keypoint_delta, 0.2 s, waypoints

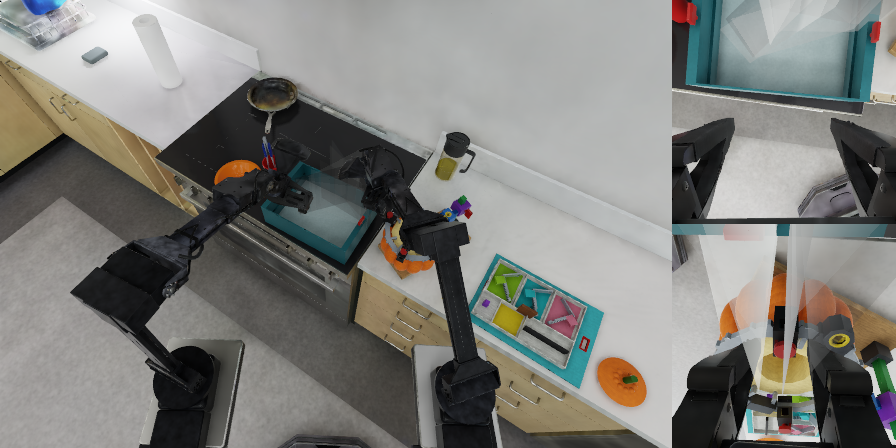R 157 905 589, 22 97 -14, 52 0 86, 36. L -108 778 536, 21 88 43, 90 -1 -43, 78. Camera 1082, 1 86 51, 100 -1 0

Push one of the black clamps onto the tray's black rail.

R505511498494502498501501505 L500500500504501498496501502
